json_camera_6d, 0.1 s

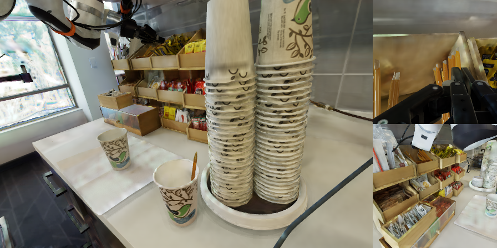R -108 -363 790, 93 20 32, 33 2 -95, 6. Camera 329, -12 -92 -39
{"arm": {"position": [-0.108, -0.363, 0.790], "rotation": [0.193, -0.980, 0.046, 0.326, 0.020, -0.945], "gripper": 0.006}}

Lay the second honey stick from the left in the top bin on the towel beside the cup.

{"arm": {"position": [-0.111, -0.378, 0.785], "rotation": [0.195, -0.980, 0.045, 0.326, 0.022, -0.945], "gripper": 0.005}}
